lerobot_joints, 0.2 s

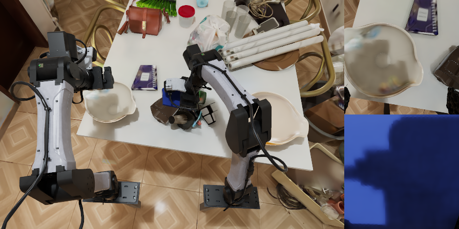R joints 23 111 100 -73 -18 -71, 341 -27 150, -3 33 -94, 100 7 -1, 78. L joints 11 78 92 -73 10 1, 314 260 295, 52 -8 -85, 8 -99 14, 94. Camera -91 6 858, 46 0 -89, 4 -100 1
{"right_j1.pos": 23.1, "right_j2.pos": 111.4, "right_j3.pos": 100.2, "right_j4.pos": -72.7, "right_j5.pos": -18.1, "right_j6.pos": -70.5, "right_grip.pos": 83, "left_j1.pos": 10.6, "left_j2.pos": 78.5, "left_j3.pos": 92.3, "left_j4.pos": -73.1, "left_j5.pos": 10.2, "left_j6.pos": 0.6, "left_grip.pos": 100}

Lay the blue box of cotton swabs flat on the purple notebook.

{"right_j1.pos": 21.5, "right_j2.pos": 106.0, "right_j3.pos": 90.2, "right_j4.pos": -48.8, "right_j5.pos": -25.0, "right_j6.pos": -66.0, "right_grip.pos": 80, "left_j1.pos": 9.5, "left_j2.pos": 79.8, "left_j3.pos": 92.4, "left_j4.pos": -74.2, "left_j5.pos": 15.4, "left_j6.pos": -2.6, "left_grip.pos": 100}
